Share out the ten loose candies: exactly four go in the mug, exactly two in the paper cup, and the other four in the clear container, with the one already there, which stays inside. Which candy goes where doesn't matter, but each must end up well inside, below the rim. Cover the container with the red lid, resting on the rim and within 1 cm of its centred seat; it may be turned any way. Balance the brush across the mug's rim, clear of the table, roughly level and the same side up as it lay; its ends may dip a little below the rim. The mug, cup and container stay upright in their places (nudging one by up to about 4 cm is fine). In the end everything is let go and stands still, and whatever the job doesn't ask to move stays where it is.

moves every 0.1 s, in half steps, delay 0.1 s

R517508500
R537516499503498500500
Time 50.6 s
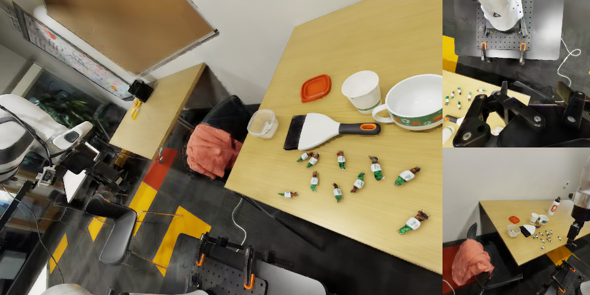C536 R355561323501596472406510531087e352471225

R564528499506496501492
R586536498506494501492
R599540495506494501494
R576530495504494499500
R576530495506494498495
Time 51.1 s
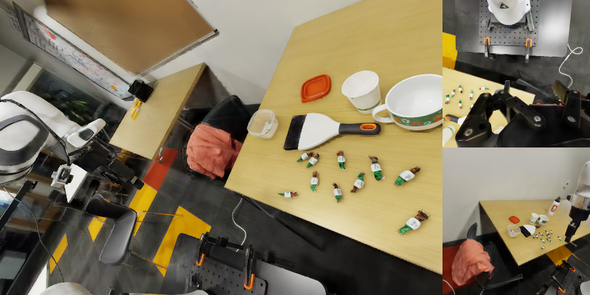C536 R365567323500596474405508531079e353471226

R578532497506492498495
R589538495506492498495
R576532495504492499500
R579534495504492499495
R580538497506492498495
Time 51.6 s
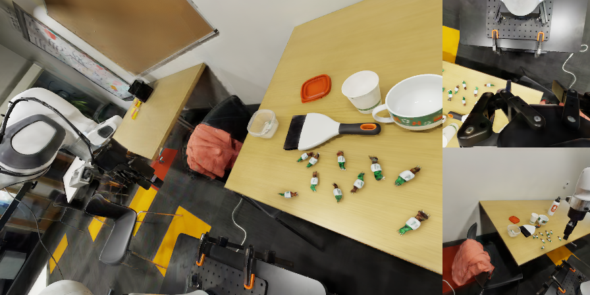C536 R377572322500597477405507529074e354471226

R590542497506492498494
R575536496504494499500
R576538495503492500494
R580540497504492499494
R589546498504492499495
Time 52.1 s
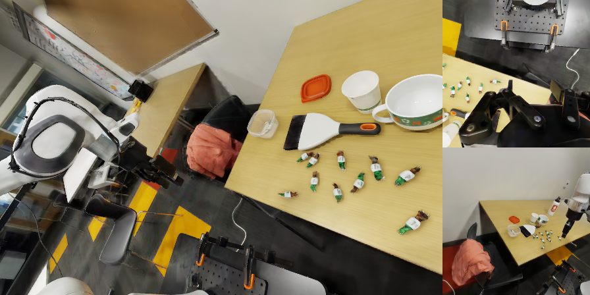C536 R392580322500598480404506527066e355469230

R575538496504494499500
R575540496503492500495
R579544498503492498495
R588548497503492498500
R574542495502492499500
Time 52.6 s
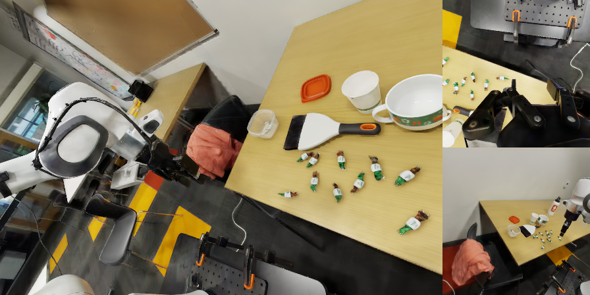C536 R405587321501599484403505525058e359468236

R576544495503492500495
R580546497504492499495
R589548498504492499500
R575540496502492499500
R576542498502492499495
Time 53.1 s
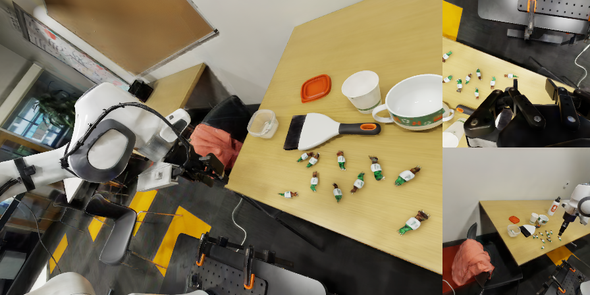C536 R417596320500599487403503522053e364467244

R581544501502492499495
R591550501503492498500
R580542500502494499500
R578542501502494499500
R572538503502492499500
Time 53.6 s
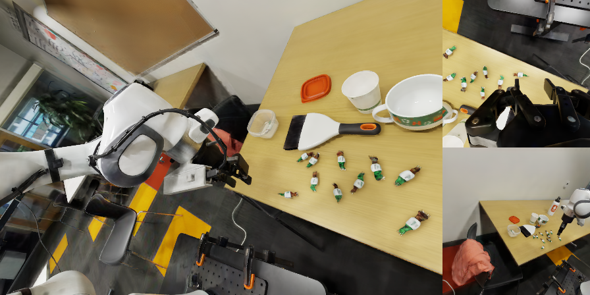C536 R429605320500599490402502520048e371468253

R568536504502492499500
R560532503502494499500
R552528503
R541520504
R535516506501496502494
